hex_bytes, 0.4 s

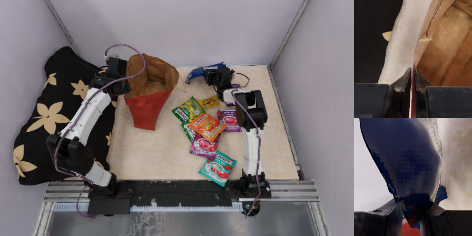R 131 857 789, -23 31 92, 6 95 -30, 21. L -270 715 567, -21 68 70, 96 -1 29, 4. Camera 957, -3 87 50, 100 3 0

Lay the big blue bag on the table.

7FA7F37FF7F97EE804FFF8037FB7FD80E8067F7FFF
